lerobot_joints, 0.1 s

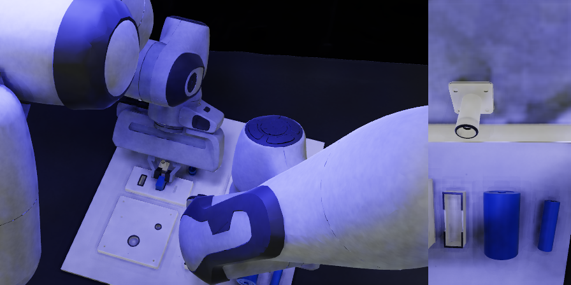R joints 7 -11 43 -167 36 149 73, 204 -25 109, -20 4 -98, -20 -98 0, 41. L joints -8 31 -8 -125 3 118 41, 391 133 31, -59 15 -80, -24 -97 0, 11. Camera -126 13 958, 54 3 -84, 5 -100 0
{"right_j1.pos": 6.8, "right_j2.pos": -10.6, "right_j3.pos": 43.2, "right_j4.pos": -167.2, "right_j5.pos": 35.8, "right_j6.pos": 148.8, "right_j7.pos": 73.4, "right_grip.pos": 52, "left_j1.pos": -8.3, "left_j2.pos": 30.7, "left_j3.pos": -7.6, "left_j4.pos": -125.3, "left_j5.pos": 3.1, "left_j6.pos": 118.5, "left_j7.pos": 40.6, "left_grip.pos": 14}

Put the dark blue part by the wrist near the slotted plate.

{"right_j1.pos": 3.2, "right_j2.pos": -0.9, "right_j3.pos": 43.1, "right_j4.pos": -166.2, "right_j5.pos": 28.2, "right_j6.pos": 156.7, "right_j7.pos": 76.3, "right_grip.pos": 55, "left_j1.pos": -8.1, "left_j2.pos": 30.7, "left_j3.pos": -7.7, "left_j4.pos": -125.4, "left_j5.pos": 3.1, "left_j6.pos": 118.5, "left_j7.pos": 40.6, "left_grip.pos": 31}
